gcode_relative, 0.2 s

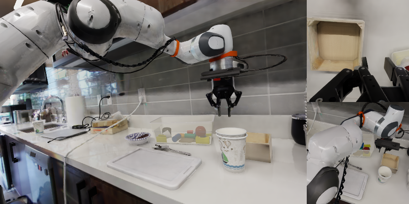R 685 -345 158, 1 1 -100, -2 100 1, 33. Camera 11 -502 268, 79 61 -5, 61 -79 -11

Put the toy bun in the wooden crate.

G91 G1 X6.7 Y25.3 Z8.7 A0.0 B0.3 C1.2 S73.8
